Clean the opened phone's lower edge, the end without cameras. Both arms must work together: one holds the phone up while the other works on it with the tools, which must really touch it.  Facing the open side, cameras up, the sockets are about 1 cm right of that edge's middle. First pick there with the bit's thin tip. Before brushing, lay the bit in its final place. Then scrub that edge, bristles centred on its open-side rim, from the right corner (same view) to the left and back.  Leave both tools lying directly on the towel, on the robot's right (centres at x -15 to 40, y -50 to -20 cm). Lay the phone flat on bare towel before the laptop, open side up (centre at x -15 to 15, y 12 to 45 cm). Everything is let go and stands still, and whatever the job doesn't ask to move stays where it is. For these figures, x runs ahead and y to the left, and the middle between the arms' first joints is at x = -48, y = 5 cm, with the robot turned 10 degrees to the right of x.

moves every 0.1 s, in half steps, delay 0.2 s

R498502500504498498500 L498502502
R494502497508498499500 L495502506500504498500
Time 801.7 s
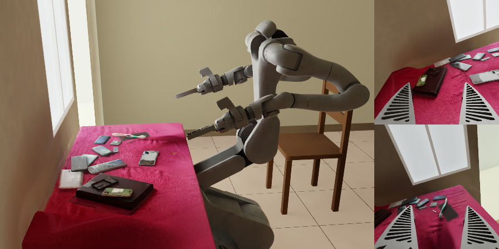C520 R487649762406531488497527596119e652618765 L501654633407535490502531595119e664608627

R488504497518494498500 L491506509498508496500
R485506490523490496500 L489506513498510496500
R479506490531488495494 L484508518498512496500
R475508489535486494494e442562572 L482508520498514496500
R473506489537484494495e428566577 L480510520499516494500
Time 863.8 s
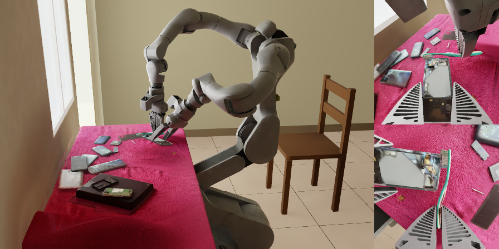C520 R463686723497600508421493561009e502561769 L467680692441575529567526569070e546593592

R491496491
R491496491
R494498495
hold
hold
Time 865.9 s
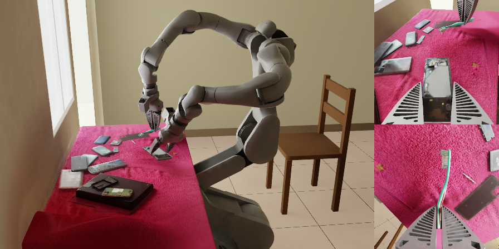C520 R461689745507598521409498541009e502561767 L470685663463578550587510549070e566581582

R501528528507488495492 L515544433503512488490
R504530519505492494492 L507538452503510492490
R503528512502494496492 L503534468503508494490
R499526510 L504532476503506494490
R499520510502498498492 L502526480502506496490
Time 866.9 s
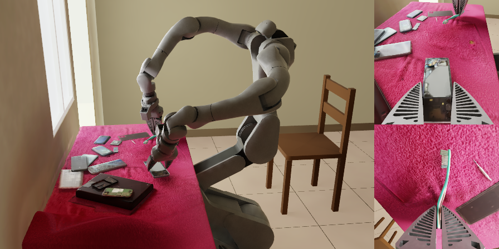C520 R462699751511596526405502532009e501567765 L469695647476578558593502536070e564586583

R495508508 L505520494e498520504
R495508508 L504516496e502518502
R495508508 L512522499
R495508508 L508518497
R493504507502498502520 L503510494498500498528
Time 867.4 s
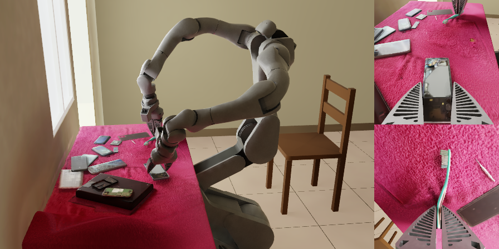C520 R462700751511596526405502532009e501568765 L470698647477578559594502535070e563589583

R493502507502498502520 L502506496498500498527
R495502506502498500516 L500504496500498498524
R495502508 L501504494
R497502506 L500504496
R500500504 L500504496
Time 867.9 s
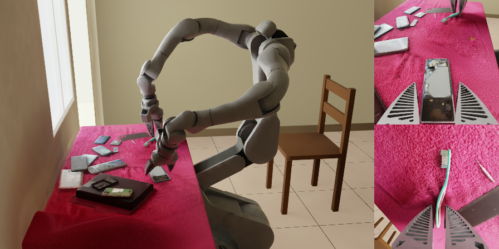C520 R461701751510596526405502531027e501569764 L470699646477578559594501535096e563589583

L502502496
hold
hold
hold
hold
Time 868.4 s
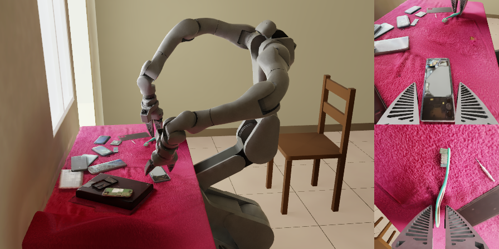C520 R461701751510596527405502531027e501567765 L470699646477578558593501536096e564589583

R500492500 L500492500
R500482500 L500484500
R504458502 L504458502
R510438505 L510438503
R520424504 L518426502
R526418501 L524424503
R518434502 L520442500
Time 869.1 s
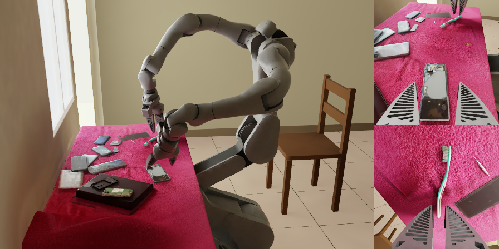C520 R464691753511596527405502530027e502560767 L473688647478578559593500536096e567584582

R510452501 L514460499
R504474496 L506480499
R501488494 L500492498
R501496494 L498496500
R501496494 L498496500
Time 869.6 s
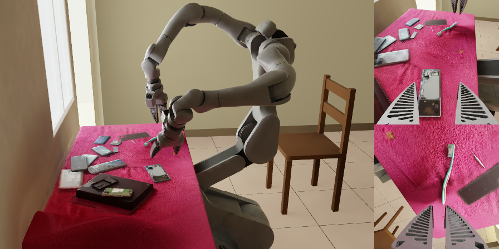C520 R467681754510596527405502530027e505551770 L476680648477578558593500536096e572578581

R501496494 L498496500
R501496494
hold
hold
hold
hold
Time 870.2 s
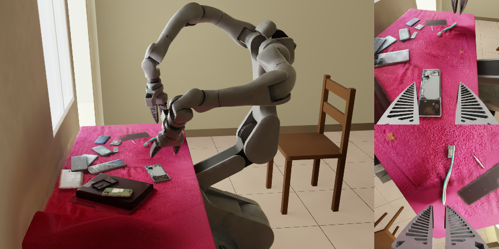C520 R467681753510596527405502531027e505551770 L476679648477578558593500536096e572578581

hold
hold
hold
hold
hold
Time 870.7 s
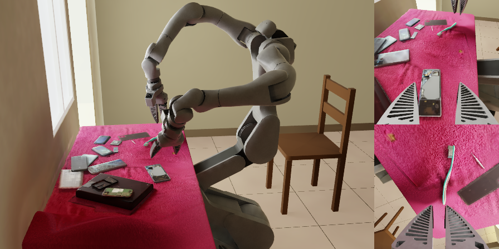C520 R467681753510596527405502531027e505551770 L476679648477578558593500536096e572578581

hold
hold
hold
hold
hold
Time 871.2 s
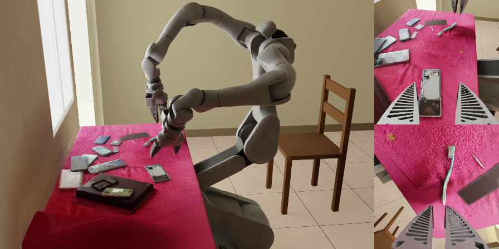C520 R467681753510596527405502531027e505551770 L476679648477578558593500536096e572578581

done
